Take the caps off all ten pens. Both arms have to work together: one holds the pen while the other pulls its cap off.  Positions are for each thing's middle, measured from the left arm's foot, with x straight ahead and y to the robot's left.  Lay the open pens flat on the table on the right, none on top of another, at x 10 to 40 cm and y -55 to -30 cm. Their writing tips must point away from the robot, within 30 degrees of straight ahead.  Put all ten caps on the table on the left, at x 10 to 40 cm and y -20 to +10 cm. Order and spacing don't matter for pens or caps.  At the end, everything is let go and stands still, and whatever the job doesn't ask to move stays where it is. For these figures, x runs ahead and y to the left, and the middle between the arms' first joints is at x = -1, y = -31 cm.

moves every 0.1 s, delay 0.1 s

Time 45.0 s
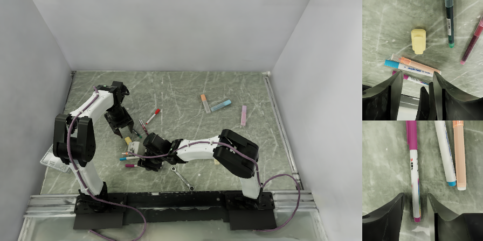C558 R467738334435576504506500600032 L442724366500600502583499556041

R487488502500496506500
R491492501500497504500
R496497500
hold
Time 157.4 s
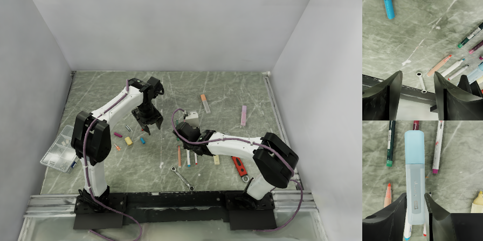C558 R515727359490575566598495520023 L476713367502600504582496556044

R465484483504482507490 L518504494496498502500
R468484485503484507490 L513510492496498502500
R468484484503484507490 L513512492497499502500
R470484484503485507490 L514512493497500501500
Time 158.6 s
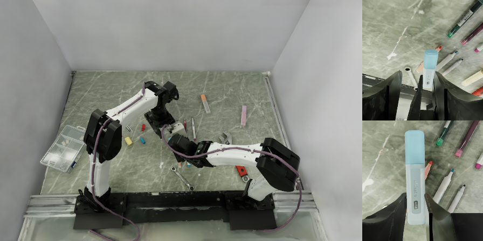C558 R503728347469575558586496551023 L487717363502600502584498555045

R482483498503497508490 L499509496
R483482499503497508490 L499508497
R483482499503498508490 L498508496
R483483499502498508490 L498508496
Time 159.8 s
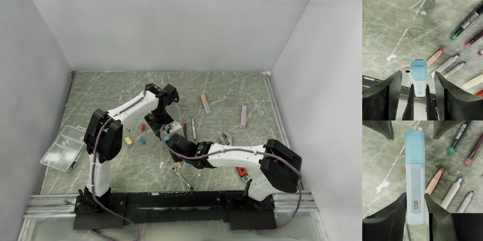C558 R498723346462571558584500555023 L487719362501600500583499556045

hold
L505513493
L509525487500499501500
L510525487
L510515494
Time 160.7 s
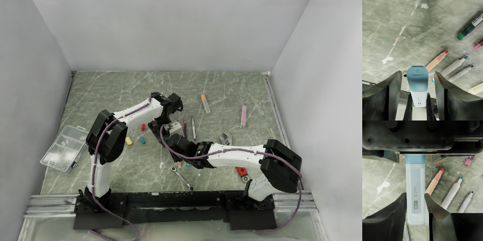C558 R498723346461571559584500555023 L490726358500600499583500556045

R502502500 L499500504501499500490
R501502500 L499500504501499500490
L499501503501499500460
L499501503501499500464
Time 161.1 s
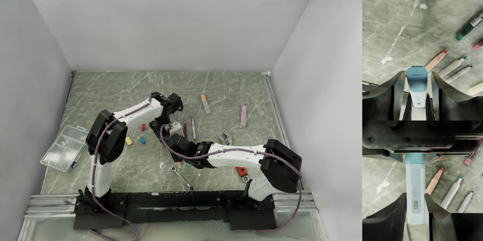C558 R498723346462572558584500555023 L490726358501600500583500556036

L498501502501499500474
L499501502501500500478
R504501497499499498490 L496497507502499501478
R507501494497498497490 L494493511504499502478
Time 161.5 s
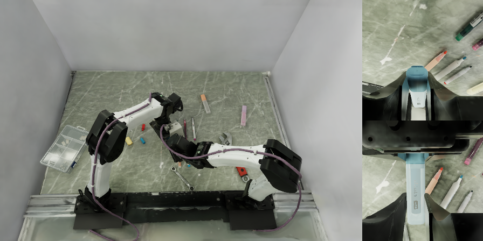C558 R499724346462572558584500554023 L490727358501600500583499556023

R513500488495497494490 L490487520508498504490
R518498482492496490490 L487481527511497505490
R524496477491496488490 L482477537514496506490
R530495471489495486490 L477475545516495507490
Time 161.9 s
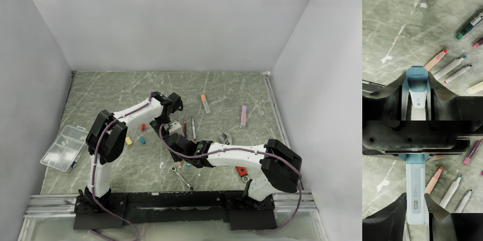C558 R499722346463573558584499555023 L490725358500600499583500556023

R533496468490495487490 L472480554516495507490
R534496465490495488490 L466485562516496507490
R544506470491498488490 L458494552516496507490
R547511482494502492490 L459501525510498505490
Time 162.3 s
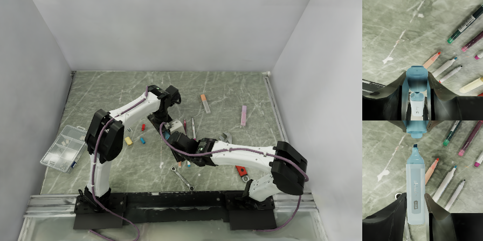C558 R503717341466577554583497556023 L486720367498600506580498560023

R549515498498511496490 L469506487502504503490
R552518504500517499490 L475502468499507500490
R551516510502521501490 L476494469501507496490
R550514513504524502490 L478492472501506494490
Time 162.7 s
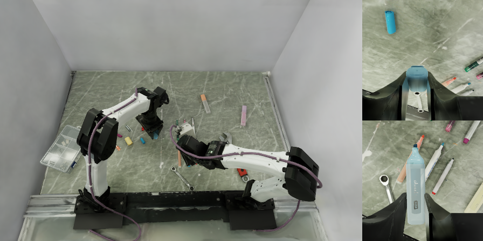C558 R514719339472579554586497550023 L473726364491600505578504562023

R547512515506525503490 L477495473500505493490
R546512516507525503490 L476499472498505494490
R541519515507526503490 L479507472497505494490
R536524513507525504490 L482511475497506494490
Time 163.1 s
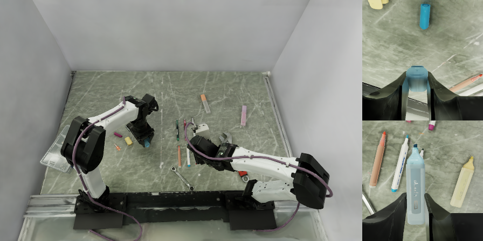C558 R525722342481577560594498533023 L465727356494600504579503561023

R525520510506519503490 L491507485499505494490
R516522507506514503490 L498511494500505494490
R509520507505511502490 L503512501502504495490
R508523505505509501490 L504515502502504495490
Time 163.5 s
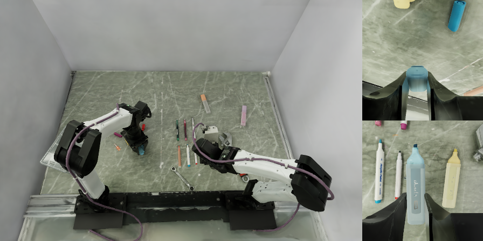C558 R532728345491574566599500514023 L460732349496600499580504559023

R509524503503508500490 L503515502501503496490
R509521502503506500490 L503514502500503497490
R508518502503504500490 L503513502500503497490
R507517502503503499490 L503512500499503498490
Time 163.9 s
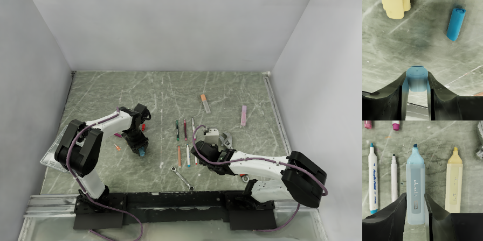C558 R533733345494573568600502508023 L460736349498600501581501559023

R508517501502503498490 L502511499499503498490
R508516500502502498490 L502510500499503498490
R509516500502502498490 L502510499499503498490
R510514499502501498490 L502508499499503498490
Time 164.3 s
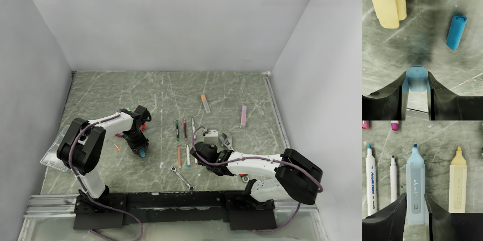C558 R532736346494573568600502507023 L460739349498600501581501559023

R509512499502501497490 L502505499499502498490
R509509499502501497490 L502503499499502498490
R510508499501501497490 L502501498499502498490
R510507498501501497490 L501501497498502498490
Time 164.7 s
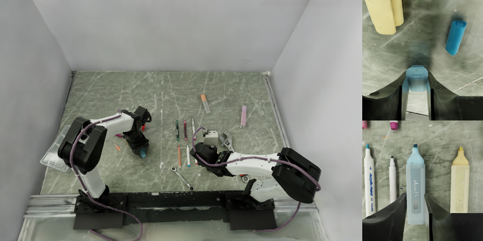C558 R532737346494572569600503506023 L460741350499600502581500558023

R510507498501501497490 L501501497498502499490
R510507498501501497490 L501501497498502499490
R507504499 L501501497498502499490
R503501500 L500500498
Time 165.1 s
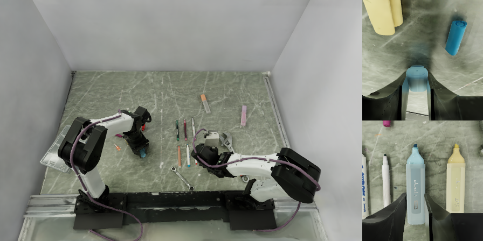C558 R534739346495572569600501506023 L460741350499600501581500558023

hold
hold
hold
hold
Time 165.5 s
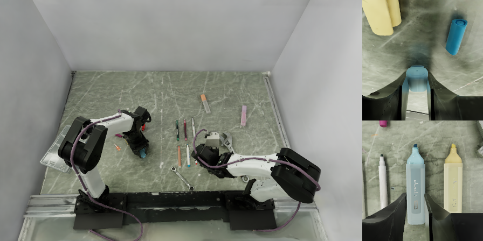C558 R535739346496571570600500505023 L460742349500600500582499557023

hold
R499500499500500500514 L501499501501500500520
R499500500500500500513 L501499501501500500520
R500478500499500500513 L501480501501500500519
R500457500 L501460500
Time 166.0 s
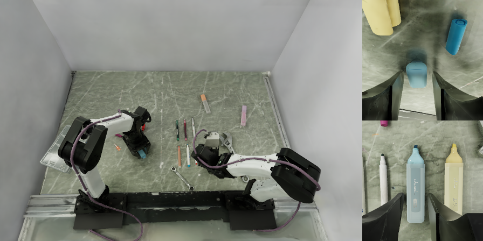C558 R535739346496572570600500505034 L460742349500600500582500557040

R500441500 L502445501
R499433501 L503436503
R506459510498500498500 L501451500
R514485518496499494500 L498472494
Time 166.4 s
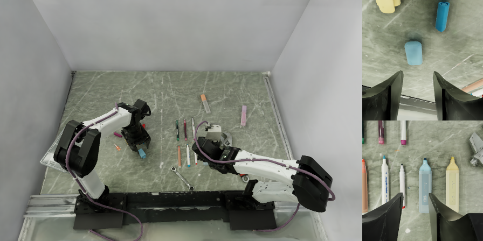C558 R531722348492569572600506506035 L461729351501600502582498557041

R515502528495498493500 L497488491
R510505535495496495500 L498493493
R498500540497493499500 L500493497
R491494545500491503500 L501493499
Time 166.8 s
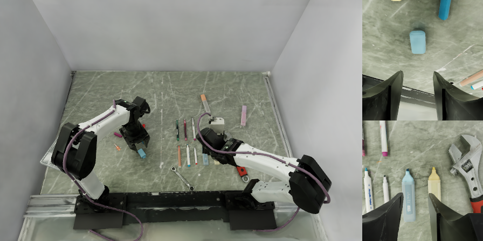C558 R539723355501572569600496502035 L460726350500600500582500557041

R488491549502490505500 L502494500
R488490550503490505500 L502494501
R488490551503490505500 L502494502
R487490551503491505500 L501496503
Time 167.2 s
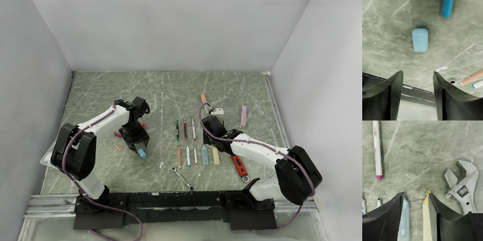C558 R540725367500574567600495505035 L460725349500600500582500557041

R488489552503491505500 L501498503
R489490552503491505500
R491490552503491505500
R491490552503491505500
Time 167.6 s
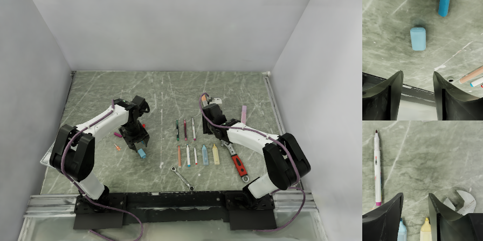C558 R540726378497574567600496509035 L460724350501600501582499557041

R492490551504491505500
R492490551504491505500
R493490551504492505505
R493490552504492505505
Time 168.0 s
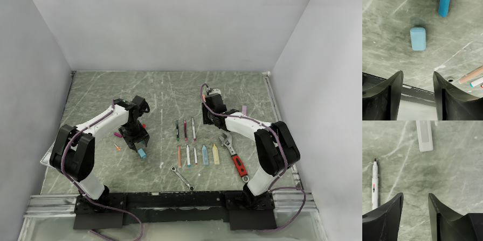C558 R540727393494574567599497513036 L460724350501600501582499557041

R494490552504492504500
R494491550503492504500
R495491538503493504500
R495497531503493504500
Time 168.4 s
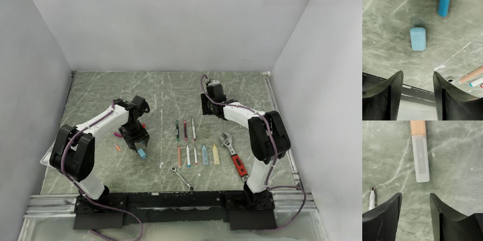C558 R540727406491574567599497516039 L460724350501600501582499557041

R496502523502494504500
R495505524502494504500
R495502524503495504500
R495499521504496504500
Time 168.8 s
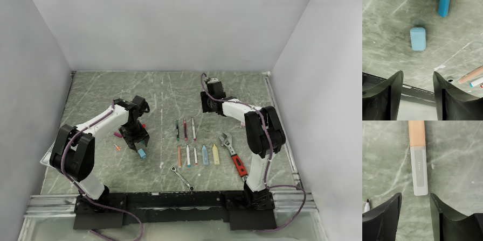C558 R540731410489575565598497519039 L460724350501600501582499557041

R495495519505496504500
R495495518505496505500
R495497517505496505500
R496498517504497505500
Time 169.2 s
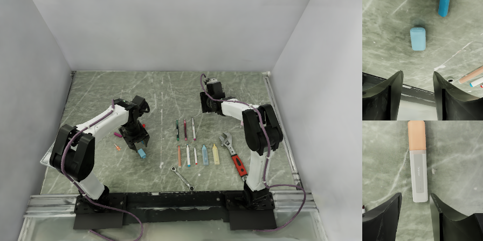C558 R540734412489575565598497520039 L460724350501600501582499557041

R496499516504497504500
R496498514504497504500
R496495513504497504500
R496492512504497504500
